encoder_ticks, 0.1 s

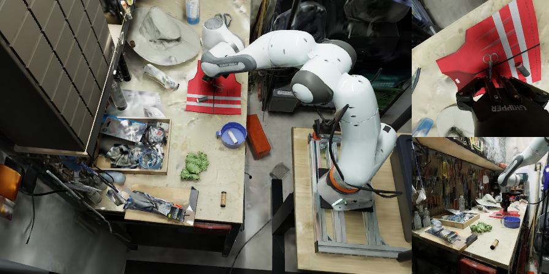R joints -37 32 -2 -97 2 130 -15, 530 -422 35, 0 0 -100, 43 90 0, 22. Camera 475 493 1265, 4 -46 -89, -100 -9 0
1627,2410,2029,950,2070,3530,1882,22

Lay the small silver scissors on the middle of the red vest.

1624,2426,2032,954,2075,3552,1880,22
